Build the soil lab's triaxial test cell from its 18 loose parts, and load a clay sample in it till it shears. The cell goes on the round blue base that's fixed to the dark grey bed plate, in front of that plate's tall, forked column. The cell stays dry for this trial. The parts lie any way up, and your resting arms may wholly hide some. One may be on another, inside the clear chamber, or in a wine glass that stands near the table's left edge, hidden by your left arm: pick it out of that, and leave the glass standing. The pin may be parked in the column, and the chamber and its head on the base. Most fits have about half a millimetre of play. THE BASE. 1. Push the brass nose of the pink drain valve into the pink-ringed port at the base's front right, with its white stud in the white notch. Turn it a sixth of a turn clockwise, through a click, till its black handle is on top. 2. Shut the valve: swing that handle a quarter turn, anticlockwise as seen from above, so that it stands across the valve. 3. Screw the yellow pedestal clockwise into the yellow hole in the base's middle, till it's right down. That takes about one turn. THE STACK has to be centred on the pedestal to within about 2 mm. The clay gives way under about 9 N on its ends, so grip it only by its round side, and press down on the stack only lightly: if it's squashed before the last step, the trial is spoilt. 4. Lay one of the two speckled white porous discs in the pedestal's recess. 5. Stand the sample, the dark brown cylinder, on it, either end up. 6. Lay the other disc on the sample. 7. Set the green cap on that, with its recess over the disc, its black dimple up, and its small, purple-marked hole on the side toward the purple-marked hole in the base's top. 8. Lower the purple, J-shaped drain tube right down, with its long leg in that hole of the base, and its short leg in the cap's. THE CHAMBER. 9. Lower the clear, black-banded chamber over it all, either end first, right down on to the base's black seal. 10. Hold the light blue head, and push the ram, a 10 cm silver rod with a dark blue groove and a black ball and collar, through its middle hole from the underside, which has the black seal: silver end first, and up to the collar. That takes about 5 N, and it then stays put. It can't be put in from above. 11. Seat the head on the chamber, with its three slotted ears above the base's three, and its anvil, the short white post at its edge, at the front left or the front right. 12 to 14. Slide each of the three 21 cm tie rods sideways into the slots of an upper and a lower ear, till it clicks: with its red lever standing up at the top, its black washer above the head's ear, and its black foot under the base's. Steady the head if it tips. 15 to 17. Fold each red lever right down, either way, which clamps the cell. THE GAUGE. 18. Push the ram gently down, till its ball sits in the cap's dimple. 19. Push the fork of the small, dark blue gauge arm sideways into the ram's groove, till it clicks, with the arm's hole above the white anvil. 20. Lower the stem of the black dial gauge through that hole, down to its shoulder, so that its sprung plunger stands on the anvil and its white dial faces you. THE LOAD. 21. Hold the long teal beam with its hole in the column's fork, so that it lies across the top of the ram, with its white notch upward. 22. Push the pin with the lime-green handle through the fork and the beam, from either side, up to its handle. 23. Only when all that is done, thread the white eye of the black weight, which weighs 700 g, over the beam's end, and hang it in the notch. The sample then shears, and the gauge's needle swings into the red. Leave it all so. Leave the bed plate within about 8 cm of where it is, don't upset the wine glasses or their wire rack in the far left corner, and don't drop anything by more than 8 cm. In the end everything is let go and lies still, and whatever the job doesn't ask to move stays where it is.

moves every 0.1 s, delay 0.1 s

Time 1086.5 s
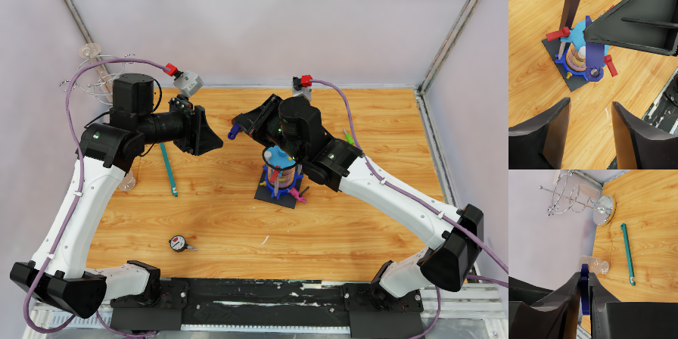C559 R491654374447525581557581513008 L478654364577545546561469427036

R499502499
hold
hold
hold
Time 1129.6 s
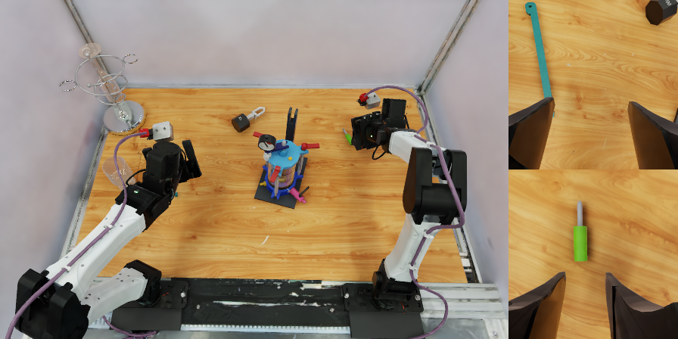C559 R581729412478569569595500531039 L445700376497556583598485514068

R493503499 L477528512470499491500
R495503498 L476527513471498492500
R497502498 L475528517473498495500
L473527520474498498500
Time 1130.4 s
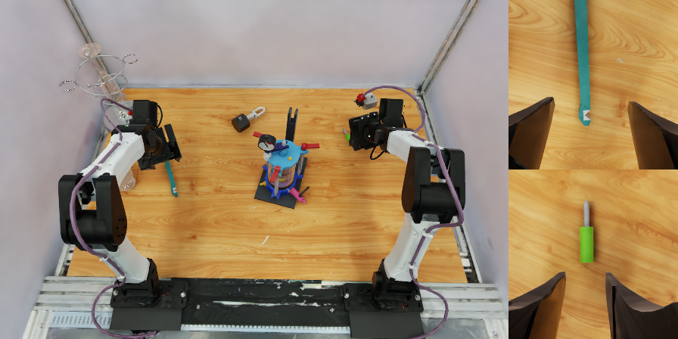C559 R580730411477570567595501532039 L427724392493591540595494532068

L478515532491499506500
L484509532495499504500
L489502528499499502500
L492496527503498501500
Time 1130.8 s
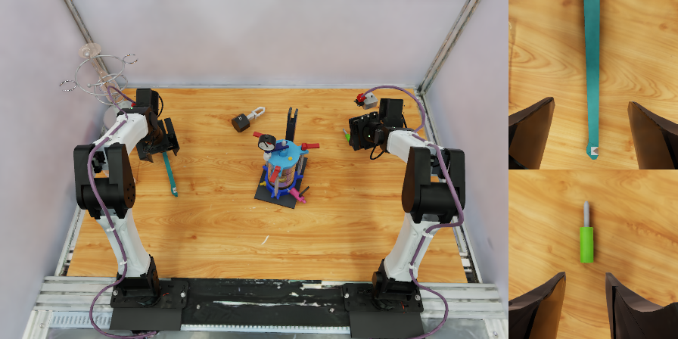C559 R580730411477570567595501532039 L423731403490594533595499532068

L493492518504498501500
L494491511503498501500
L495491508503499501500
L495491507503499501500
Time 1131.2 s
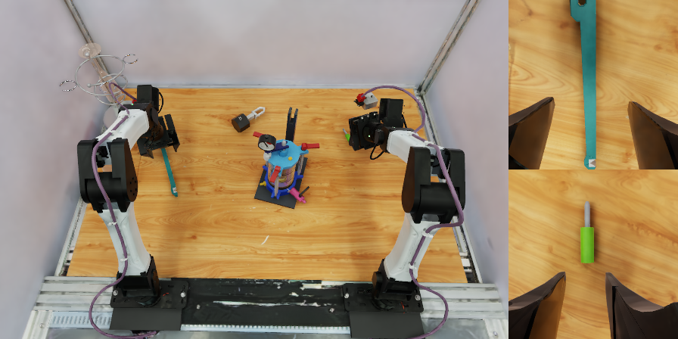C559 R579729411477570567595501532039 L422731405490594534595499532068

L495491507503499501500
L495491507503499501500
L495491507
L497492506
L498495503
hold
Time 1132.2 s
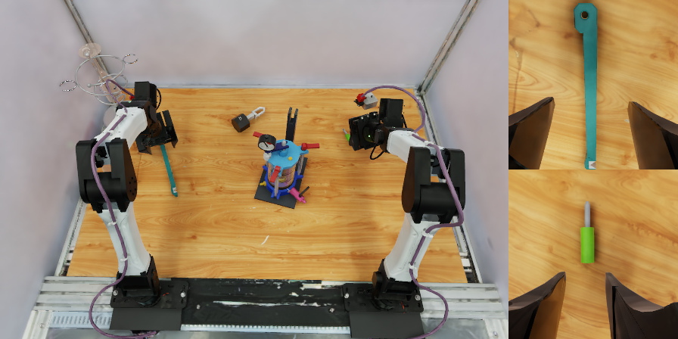C559 R579729411477570567595501532039 L421729408489593536594498533068

hold
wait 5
L501500499499500500467
L501500499499500500467
L500500499499500500475
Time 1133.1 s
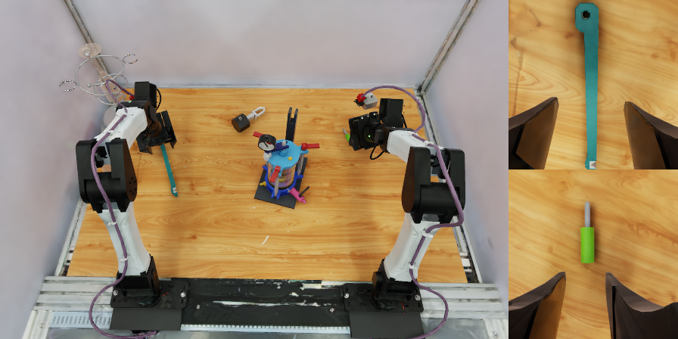C559 R579729411477570567595501532039 L421729407489593536594499533037

hold
hold
hold
hold
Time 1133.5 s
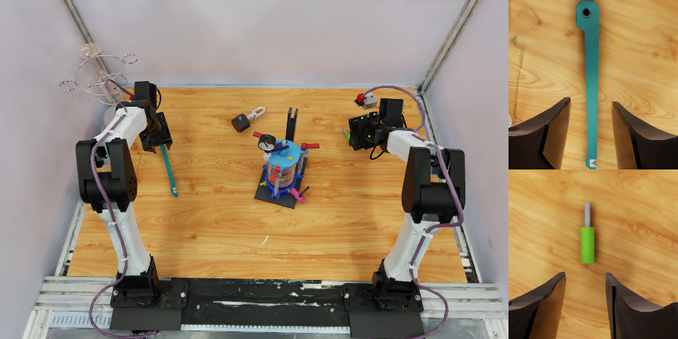C559 R579729411477570567595501532039 L421729407489593536594499533036

L499508507502500500500
L497515513504500500500
L496522515503500500500
L495528514
L495528508500499500500
L495524505499499500500
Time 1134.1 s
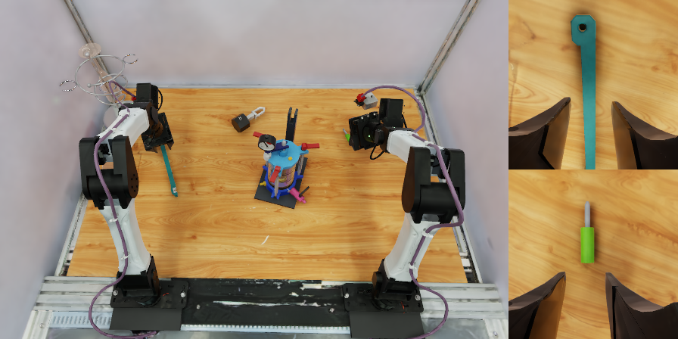C559 R579729411477570567595501532039 L420735410488592536594499533036

L496516503
L497511502
L497507502
L497505502
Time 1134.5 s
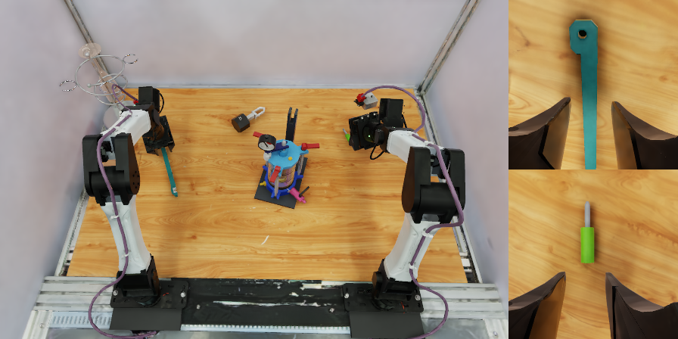C559 R579729411477570567595501532039 L420737410488593535594499533036

L497505502
L497505501
L498506499
L500506498
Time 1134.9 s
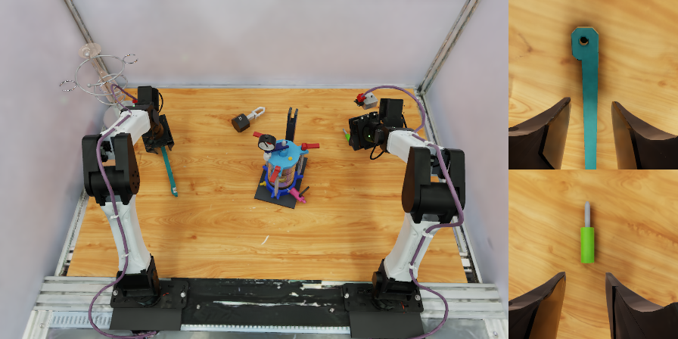C559 R579729411477570567595501532039 L419737412488592537594499534036

L501505497
L501504496
L501502496
L501501498
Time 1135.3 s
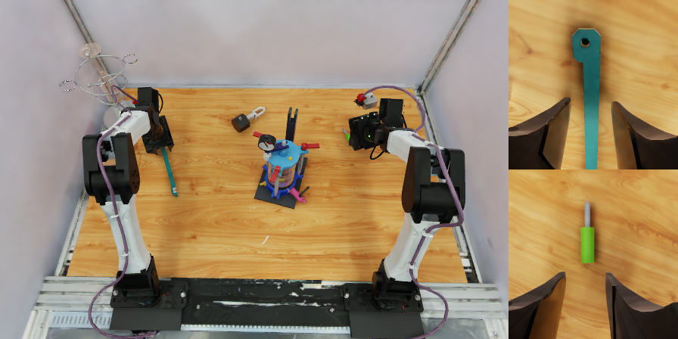C559 R579729411477570567595501532039 L419739411488592536594499534036

hold
hold
hold
L501499500500500500464
L501499500500500500464
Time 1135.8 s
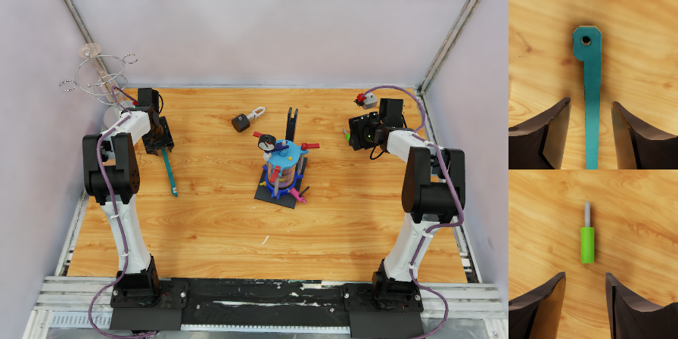C559 R579729411477570567595501532039 L419739411488593536594499534024

L500499500500500500476
L500499500500500500487
L501499500500500500487
L501499500500500500487
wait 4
R499505508502500500500
R497510516503501500500
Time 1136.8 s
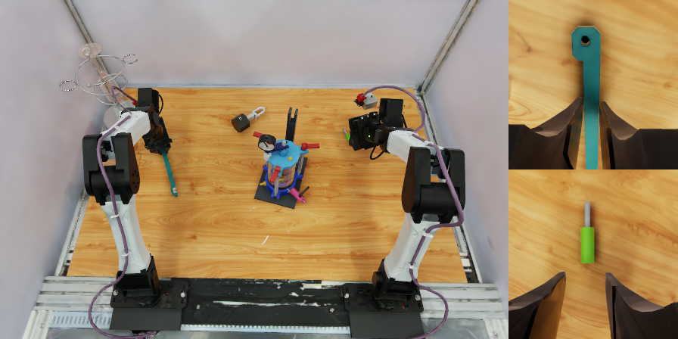C559 R579729412477570568595501532039 L419739411488593536594499534013

R495517521
R493521521501500500500
R493518515
R495513511499500499500
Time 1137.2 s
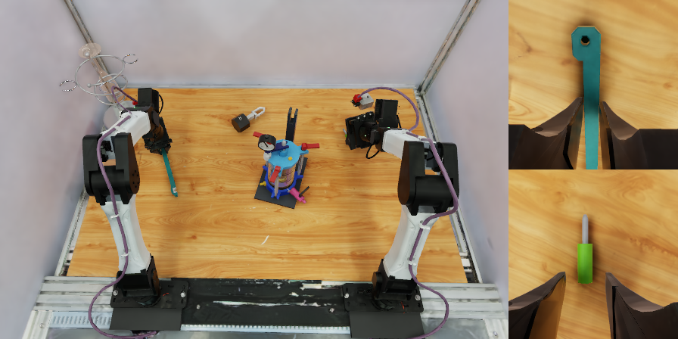C559 R578736417476569568594501533039 L419739411488593536594499534013

R498506507
R499501505
hold
R500502499
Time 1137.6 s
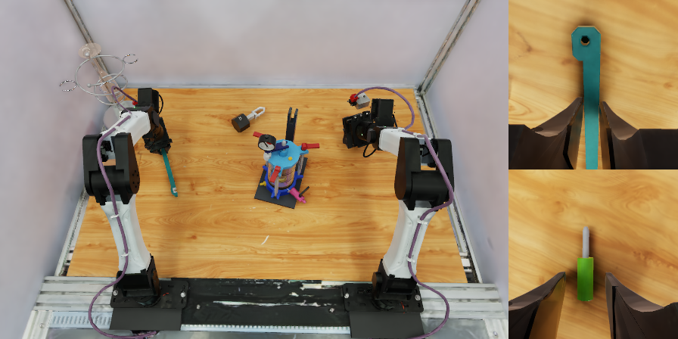C559 R577737419475569568594501533039 L419739411488593536594499534013

R500502499
R500502499
R500502499
R501502499
R501502499
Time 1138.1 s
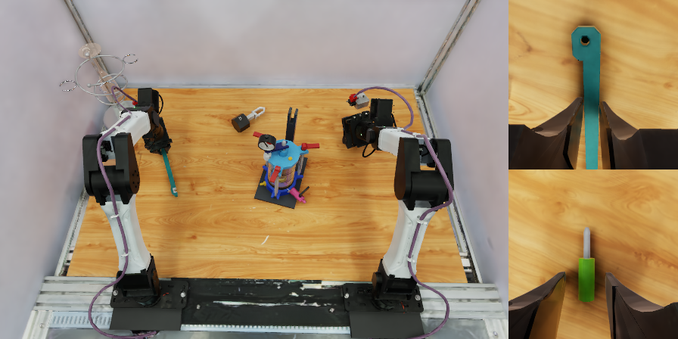C559 R577737419476569568594501533039 L419739411488593536594499534013

R501502499
R501502499
hold
hold
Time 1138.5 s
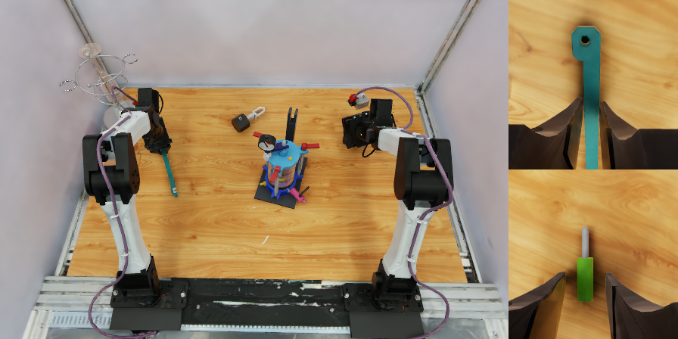C559 R577738419477570568595500532039 L419739411488593536594499534013

hold
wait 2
R500500499500500500461
R500500499500500500461
R500500499500500500475
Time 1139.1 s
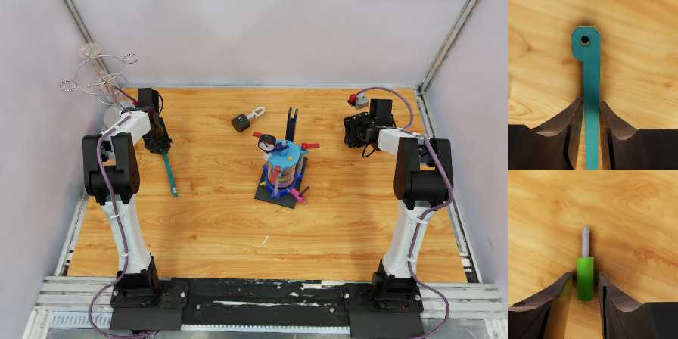C559 R577738419477570568595500532014 L419739411488593536594499534013

R500500499500500500487
R500500499500500500487
R500500499500500500487
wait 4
R499500494497499500490 L500498494497500500490
R498500488494499500490 L501496487494499499490
R495491486494496500490 L504488484495499499490
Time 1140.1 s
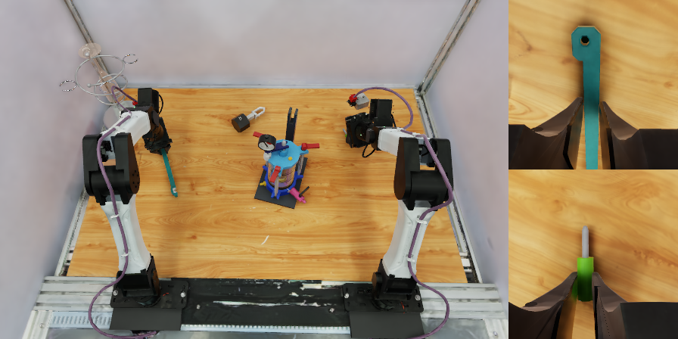C559 R577738419477570567595500532014 L419739410488593534594500534013

R493481484494494501490 L508480483497498499490
R488467481495488499490 L517471478502498497490
R484453481498483498490 L524462473506498495490
R477439483504476496490 L534459461508498493490
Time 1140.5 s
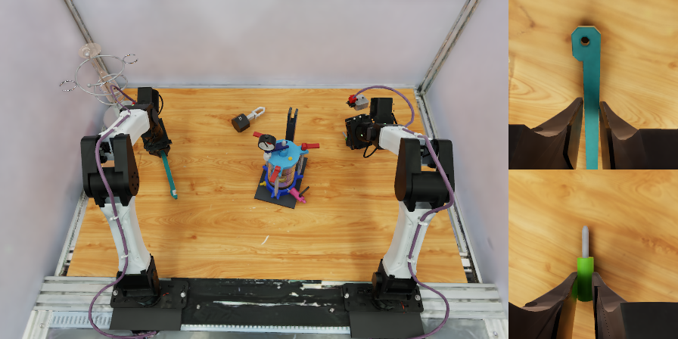C559 R576736414474576560593503536014 L422734404489594532594499535013

R472430483508471495490 L539460454507498490490
R467432480510467494490 L542465449506497488490
R466437477510465494490 L543468448505497486490
R465444474510465494490 L543468450506497483490
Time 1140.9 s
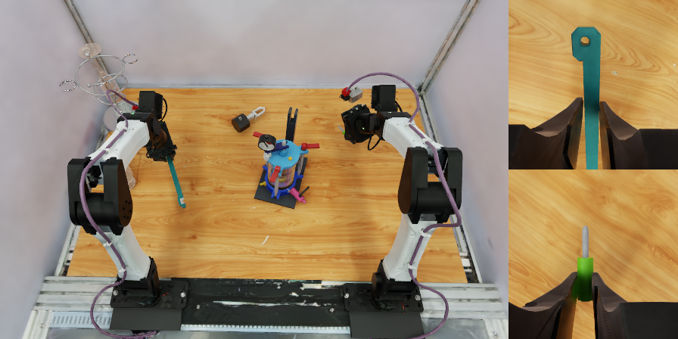C559 R569718410464573558581494558014 L433720390495592539593490535013

R465447472510464495490 L543467454507497481490
R464448471510465495490 L544464463510497478490
R463446471511465496490 L546462470512497476490
R462446470512467497490 L549459477514499474490
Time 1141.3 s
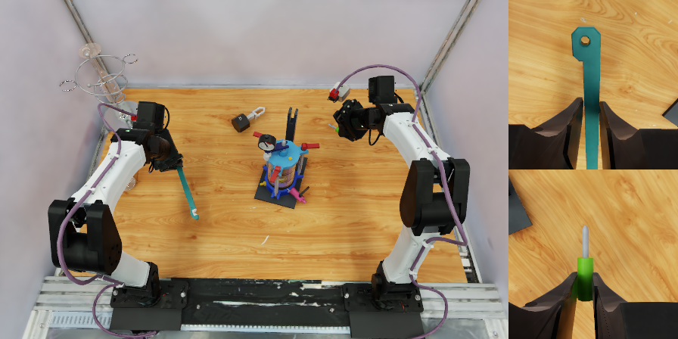C559 R560706404452572550560485579014 L444707378509587549589471534013

R462446469511468497490 L550456482515501472490
R466449470510473497490 L550454486514503469490
R469451472510477497490 L549453487513504468490
R475459475507485498490 L550454488511506467490
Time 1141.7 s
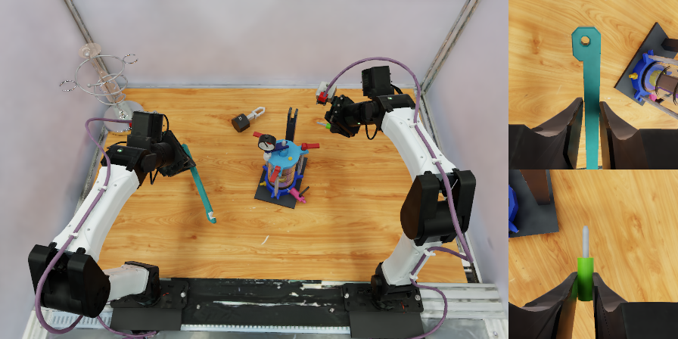C559 R550693398444570543537475589014 L456693372529574561580446528013

R480464477505492498490 L551454487509509466490
R482466487506494501490 L551453489508511465490
R483468494508495502490 L550451490507513464490
R490474498507497502490 L549450492506516465490
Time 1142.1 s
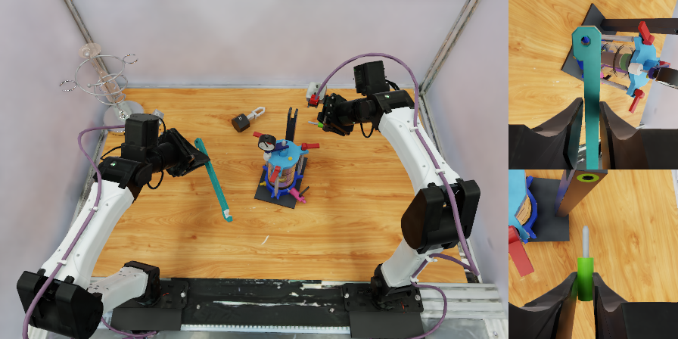C559 R544686394441569542530471591015 L468680368552558563562424519013

R494480499505498502490 L549449493506519465490
R497482499505499502490 L549449494504521466490
R498482499505499502490 L549450495503523467490
R498484498504499502490 L549454498501526469490
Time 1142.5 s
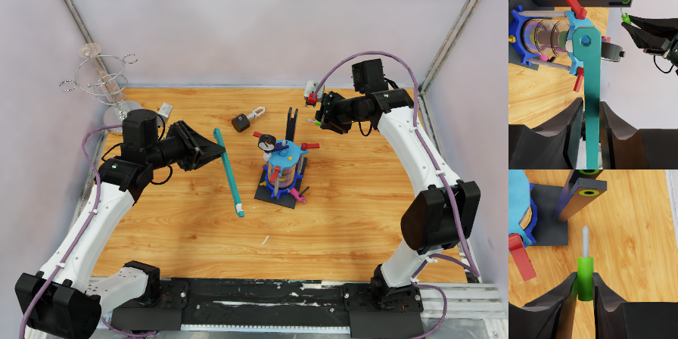C559 R543685394440568542529470591015 L481668366574538555539409510013

R498484498504499502490 L548453500501527470490
R498485499504499502490 L547451504501528472490
R498488499503499502490 L546449506502529474490
R498493499 L546453511502528477490
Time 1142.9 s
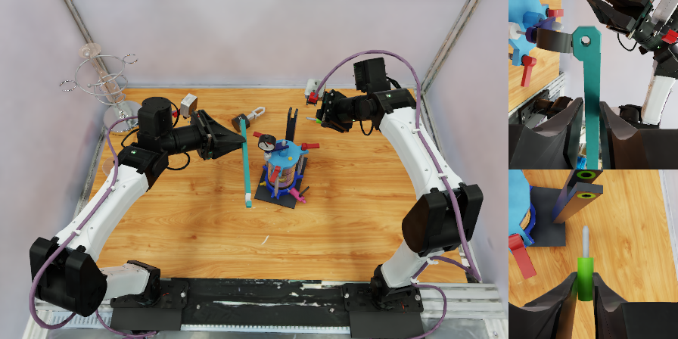C559 R543681394440566544529467590015 L495660369591521536519402511013

R498499500 L546461515502527480490
R498502500 L546475523502522484490
R498503500 L546487530503517488490
R498503500 L540502535505510491490
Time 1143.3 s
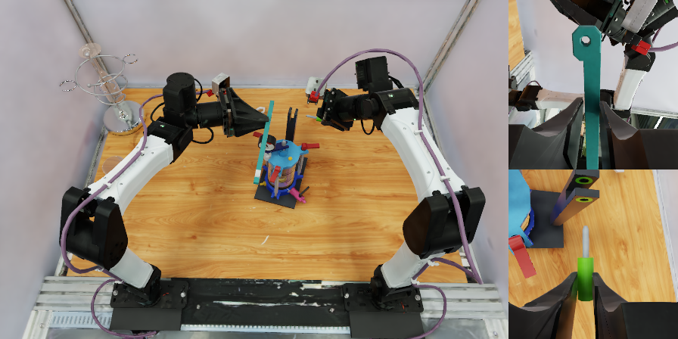C559 R543680394439566544529466590015 L509655378598508517506401512013

R499503500 L534512537506504494490
R499503501 L524517528506502496490
R500503501 L517518521506502497490
R500503501 L511514512504503498490
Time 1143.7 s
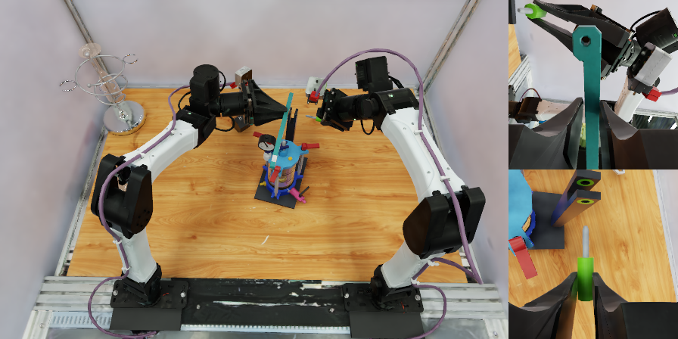C559 R543680394438565544529467590015 L518663389599506514505401513013

R500503501 L508512507502503499490
R500503501 L505506503502503498490
R500503501 L504502500502503498490
R500503501 L503499498503503498490
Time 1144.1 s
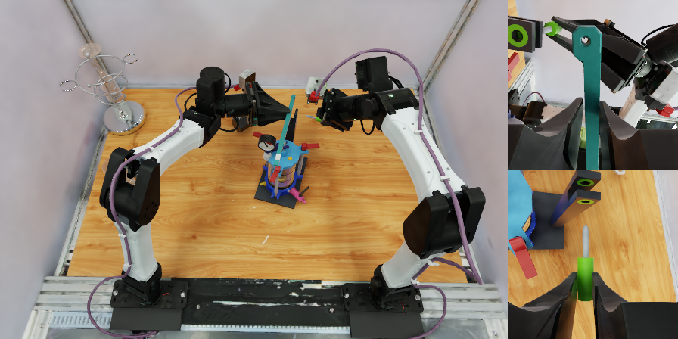C559 R543680394438565544529467590015 L519666391599507514505401514013

R500503501 L503497498503503498490
R500503501 L503497498503503498490
R500502501 L503497498503503498490
L502498498503503498490
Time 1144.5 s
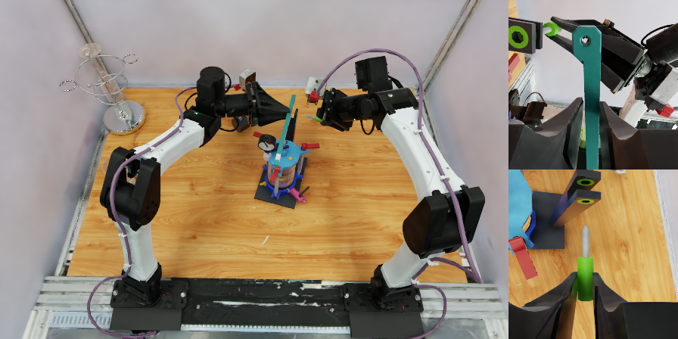C559 R543681394438566544529467590015 L520666391599507513505401513013

L502499498502502498490
L501499498
hold
hold
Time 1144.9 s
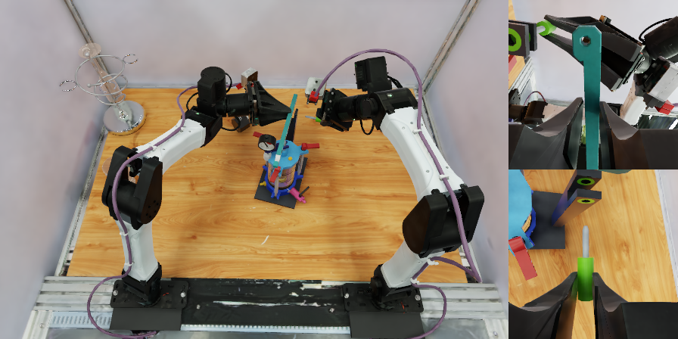C559 R543681394439566544529467590015 L520665391599505511503401511013

hold
L499502500
L499503500
L499503500
L499503500
L499503500
L499503500
L499503500
L500502500
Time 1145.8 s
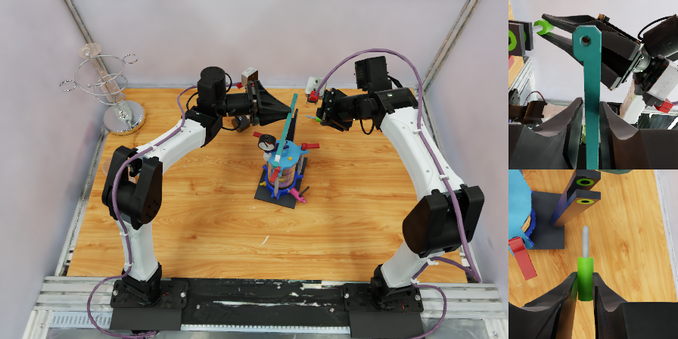C559 R543681394438566544529467590015 L520665390599504511503401511013

hold
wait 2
L498504499501501500490
L497507498502503499490
L496511498502503499490
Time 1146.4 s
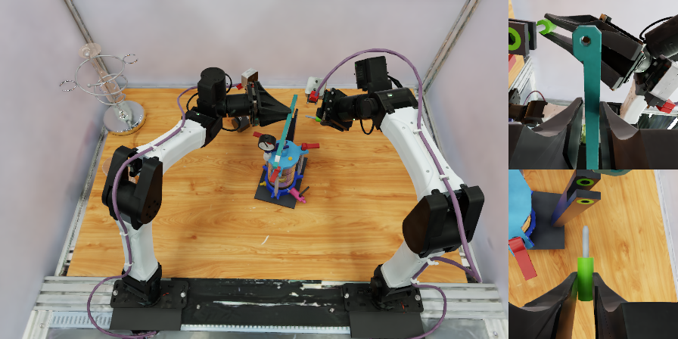C559 R543681394438566544529467590015 L520667390599505511504401512013

L497513498502503498490
L498515500501502499490
L499516502
L499512503
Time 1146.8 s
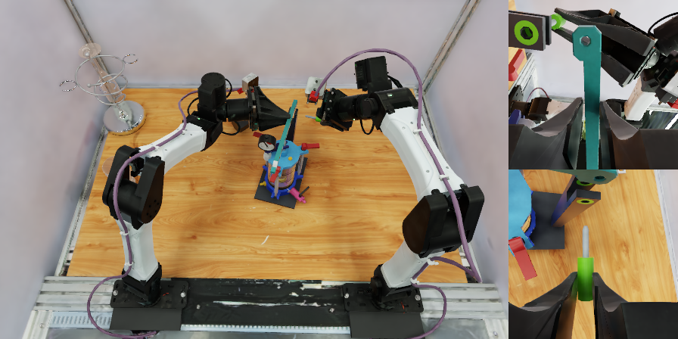C559 R543681394438566544529467590015 L520670389599504509503401512013

L499509503
L498506503
L498505502
L498505502
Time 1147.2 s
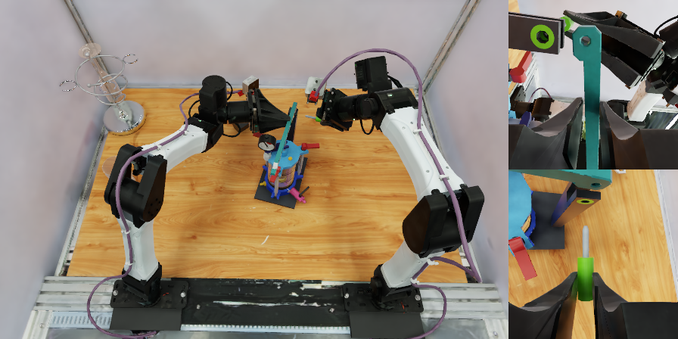C559 R543681394438566544529467590015 L520672389600504509503401511013

L498504502
L498504503
L498504503
L498503503
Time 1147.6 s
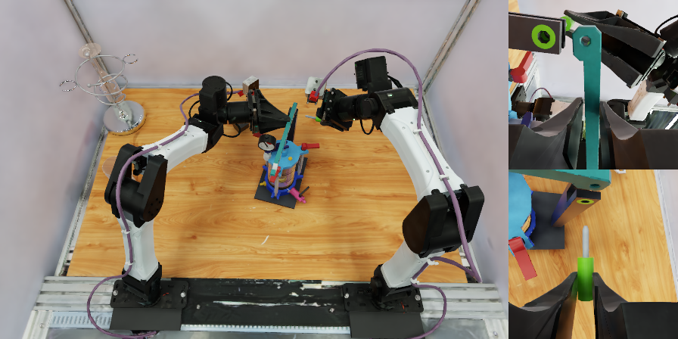C559 R543681394438566544529467590015 L520673389600504508503401511013

L498501502
L498499502
L498497502
L499498501
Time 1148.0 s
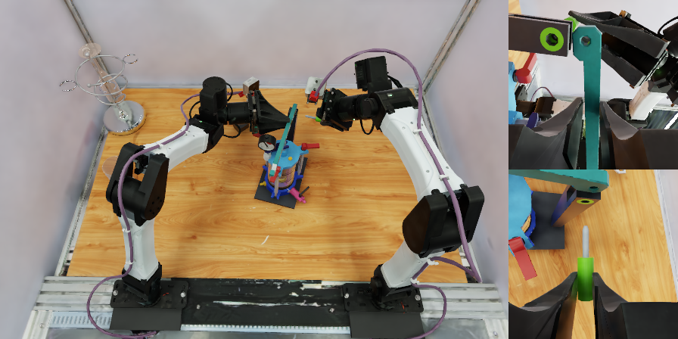C559 R543681394438566544529467590015 L520673389600504508503401511013

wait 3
L500501500499500500490
L500504500
L500506500
L500508500498500501490
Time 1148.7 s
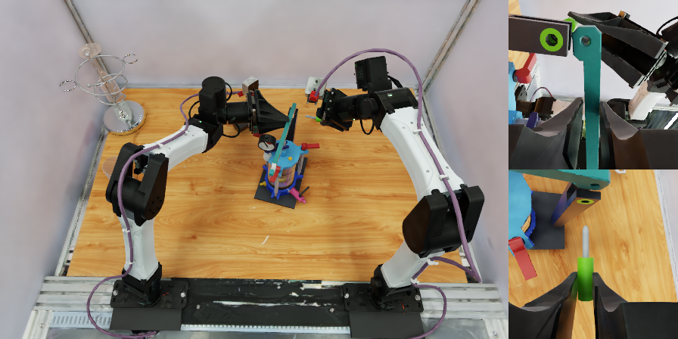C559 R543681394438566544529467590015 L520673390600503508503401511013

L500511500
L500513500497500502490
L500514500496500502490
L500515500496500502490
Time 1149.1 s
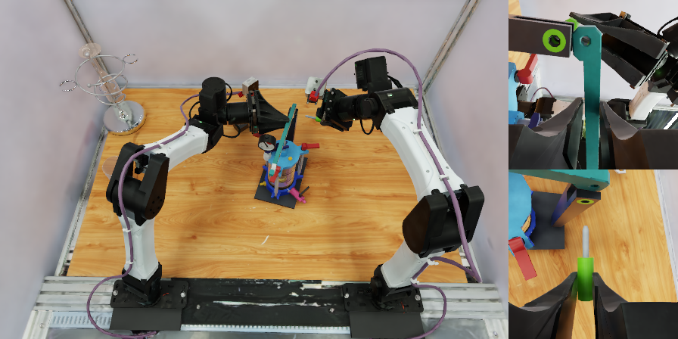C559 R543681394438566544529467590015 L520674390600504508503401511013

L500516500496500502490
L500518500495500502490
L500515500496500502490
L500510499497500502490
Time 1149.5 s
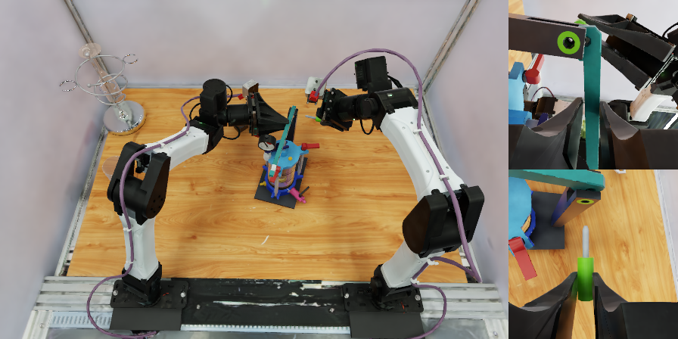C559 R543681394438566544529467590015 L520677390600505508504401514013

L500506499
L500505499
L500505499
L500505499
L500505499
L500505499
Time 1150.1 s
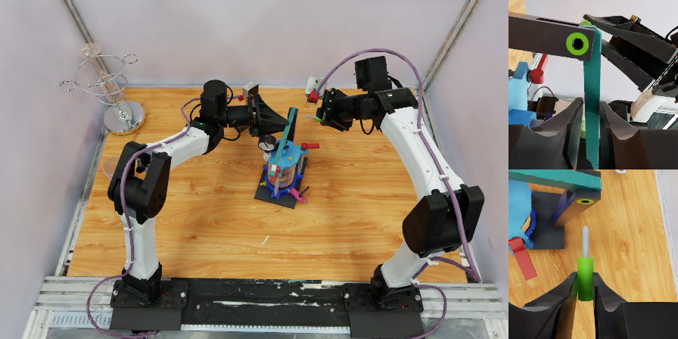C559 R543681394438566544529467590015 L520678390600506508504401515013

L500504499
L500502499
hold
hold
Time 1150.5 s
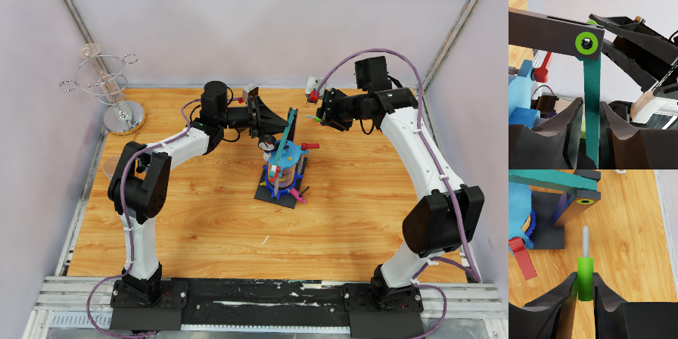C559 R543681394438566544529467590015 L520679390599507508505402517013

hold
hold
R496501502500503500490
R493501504500505499490
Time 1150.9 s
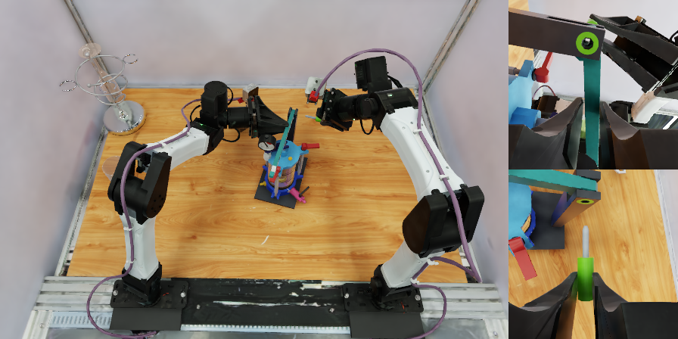C559 R543681394439566544529467590015 L520679390599507508506401516013

R489501504500504499490
R488500504
R492500506
R495500507
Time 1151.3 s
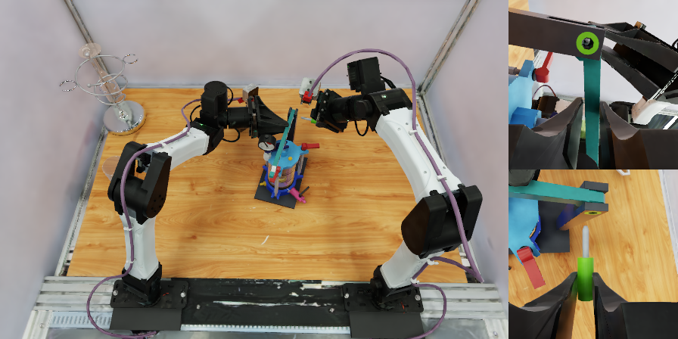C559 R539681393440567544530469590015 L520679390599507508506401516013

R497500508
R497500508
R498500508
R498500508
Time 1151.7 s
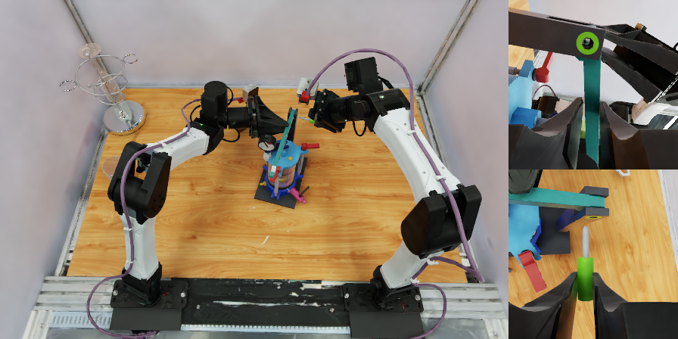C559 R538681393440567544531469590015 L520679390599507508506401516013

R499500507
R498500507
R499500506
R499500504
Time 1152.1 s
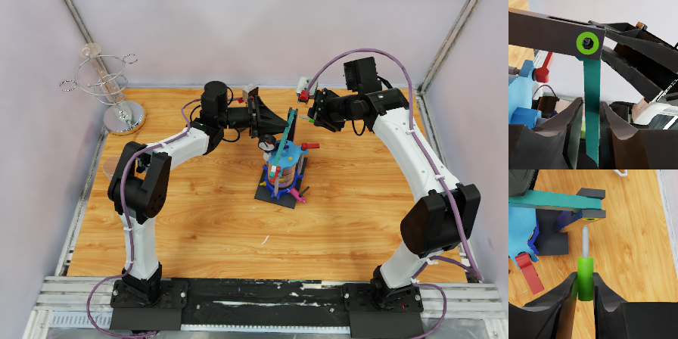C559 R538681394441567545532468589015 L520679390599507508506401516013

R500500503
hold
hold
hold
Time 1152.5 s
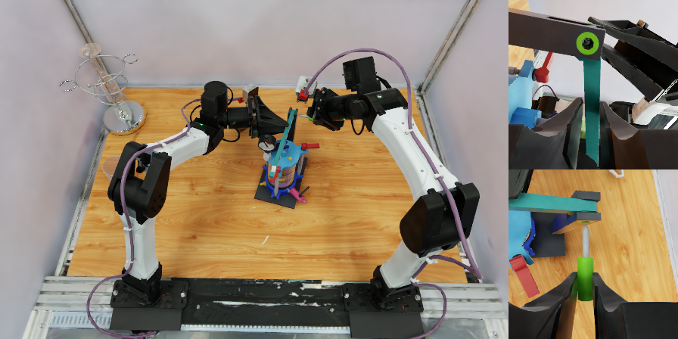C559 R538681395441566546532467589015 L520679390599507508506401516013

hold
R498500500
R495500501 L500498500
R494500501500499500490 L500498500
R493500502 L500498500
R496500501 L500498500
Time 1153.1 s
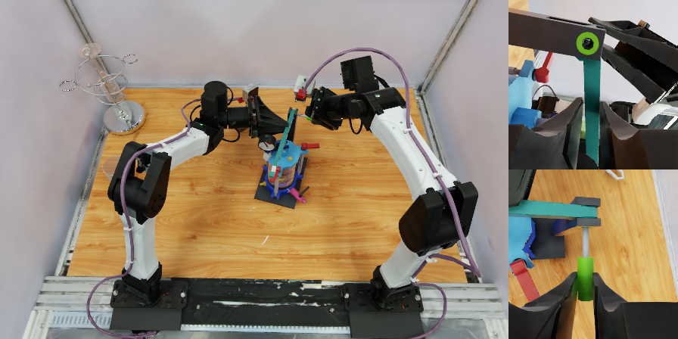C559 R536681395440566546531467589015 L520679390599507508506401516013

R498500501 L500498500
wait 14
L500498500
L500496500
L500497500
L500497500
L500497500
L500497500
L500497500
L500497500
L500497500
L500497500
L500497500
